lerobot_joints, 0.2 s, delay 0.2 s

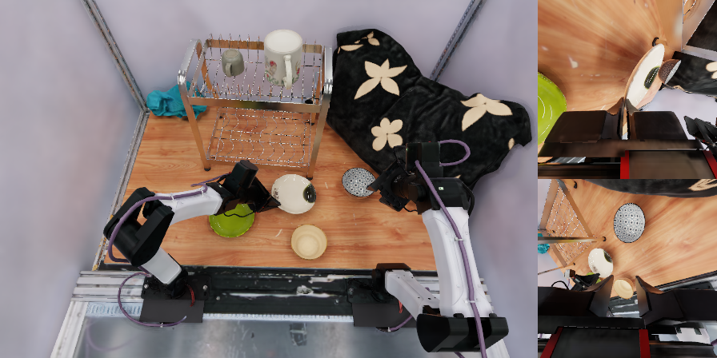R joints 2 54 65 -65 -2 43, 215 -267 219, 57 5 -82, -52 -75 -41, 44. L joints -39 91 44 0 12 -76, 255 7 64, 38 -58 -72, 38 -61 69, 5. Camera -178 7 942, 51 2 -86, 2 -100 -2
{"right_j1.pos": 1.7, "right_j2.pos": 54.5, "right_j3.pos": 65.3, "right_j4.pos": -65.2, "right_j5.pos": -2.1, "right_j6.pos": 42.8, "right_grip.pos": 50, "left_j1.pos": -38.7, "left_j2.pos": 90.7, "left_j3.pos": 43.8, "left_j4.pos": -0.3, "left_j5.pos": 12.3, "left_j6.pos": -75.8, "left_grip.pos": 5}

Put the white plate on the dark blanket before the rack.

{"right_j1.pos": 1.7, "right_j2.pos": 54.5, "right_j3.pos": 65.3, "right_j4.pos": -65.2, "right_j5.pos": -2.1, "right_j6.pos": 42.8, "right_grip.pos": 50, "left_j1.pos": -39.3, "left_j2.pos": 96.7, "left_j3.pos": 39.6, "left_j4.pos": 12.2, "left_j5.pos": 14.2, "left_j6.pos": -75.5, "left_grip.pos": 0}
